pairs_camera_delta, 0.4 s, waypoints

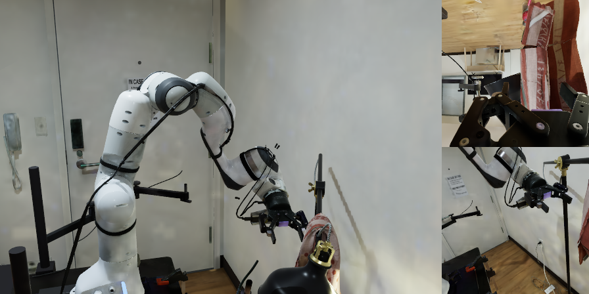R 200 277 1279, 14 64 -75, 99 -5 14, 82. Camera 850, 0 -96 -26

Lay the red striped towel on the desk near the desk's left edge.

position x=+22 y=+20 z=+2 rotation rx=-4.6 ry=-0.4 rz=-0.1
